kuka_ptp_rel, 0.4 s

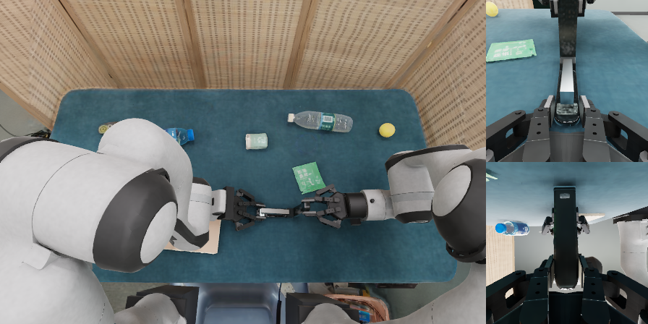R joints -17 29 -10 -140 61 89 -36, 334 -183 101, -6 99 -16, -100 -6 3, 27. L joints -13 28 -5 -148 -108 121 132, 328 -41 18, 4 -89 -45, -100 -4 0, 29. Camera 157 8 879, 37 2 -93, 6 -100 0

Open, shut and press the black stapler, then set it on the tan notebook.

R: PTP_REL {A1 6.74, A2 -12.43, A3 2.07, A4 -7.86, A5 1.93, A6 15.34, A7 7.47}
R: GRIP(0.0)
L: PTP_REL {A1 -0.17, A2 -0.57, A3 -0.23, A4 -0.30, A5 -0.26, A6 0.17, A7 -0.25}
L: GRIP(0.2)
